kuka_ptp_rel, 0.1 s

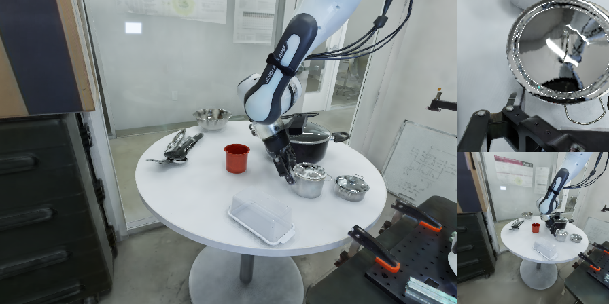R joints 15 38 -9 -115 -11 123 -18, 461 -1 37, -45 -30 -84, -56 83 0, 82. Camera 34 548 449, 74 -50 -44, -55 -83 2

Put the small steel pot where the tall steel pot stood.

PTP_REL {A1 -0.37, A2 -1.97, A3 -0.54, A4 -0.41, A5 1.17, A6 -1.80, A7 0.60}
GRIP(73.0)
